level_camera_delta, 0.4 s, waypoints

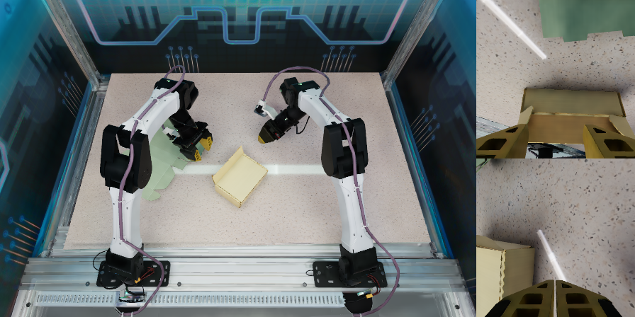R 78 891 590, -64 74 -19, 44 56 70, 0. L -113 850 514, 36 90 -26, 56 1 83, 40. Camera 946, 0 86 50, 100 0 0

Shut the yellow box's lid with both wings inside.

R495525465485502493500 L500500500500500500499
